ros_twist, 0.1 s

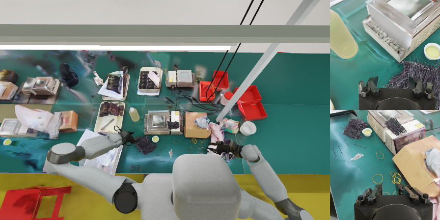R 308 -258 170, 29 58 -76, 89 -46 -1, 32. L 412 289 67, 40 -35 -85, -68 -73 -2, 73. Camera 29 58 1330, 44 0 -90, 1 -100 0

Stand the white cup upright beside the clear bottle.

right_twist: {linear: {x: 0.000, y: 0.000, z: 0.000}, angular: {x: 0.00, y: 0.00, z: 0.00}}
right_gripper: {position: 0.032}
left_twist: {linear: {x: -0.061, y: -0.253, z: 0.009}, angular: {x: 0.08, y: 0.04, z: -0.02}}
left_gripper: {position: 0.073}
